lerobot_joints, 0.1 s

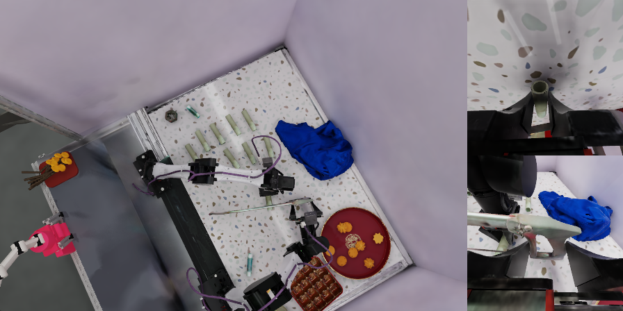R joints 1 116 60 41 -63 -21, 465 -146 118, 41 90 -12, 91 -40 12, 71. L joints -39 147 133 -73 0 -104, 380 -43 17, 3 -2 -100, 91 -41 4, 25. Camera 219 -13 1434, 9 13 -99, 84 -54 0
{"right_j1.pos": 1.4, "right_j2.pos": 115.5, "right_j3.pos": 59.9, "right_j4.pos": 40.7, "right_j5.pos": -63.4, "right_j6.pos": -20.6, "right_grip.pos": 80, "left_j1.pos": -38.7, "left_j2.pos": 147.1, "left_j3.pos": 132.9, "left_j4.pos": -73.3, "left_j5.pos": -0.4, "left_j6.pos": -104.4, "left_grip.pos": 28}

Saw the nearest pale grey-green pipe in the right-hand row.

{"right_j1.pos": 1.4, "right_j2.pos": 115.5, "right_j3.pos": 59.9, "right_j4.pos": 40.7, "right_j5.pos": -63.4, "right_j6.pos": -20.6, "right_grip.pos": 34, "left_j1.pos": -38.5, "left_j2.pos": 148.2, "left_j3.pos": 133.2, "left_j4.pos": -73.7, "left_j5.pos": -0.5, "left_j6.pos": -104.4, "left_grip.pos": 0}
